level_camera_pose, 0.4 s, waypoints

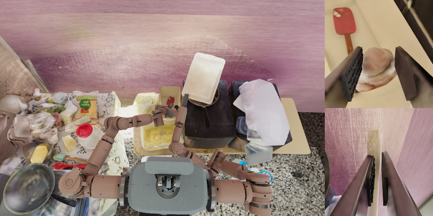R 150 1035 642, 26 -24 93, -10 -97 -22, 7. L 82 1358 712, 38 81 45, 86 -12 -50, 38. Camera 1506, 0 88 48, 100 0 0
R537759410526476593490403478007 L521839428538581545586488450038

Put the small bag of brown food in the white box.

R538759411526476593490403478000 L521841428538581545585489449000
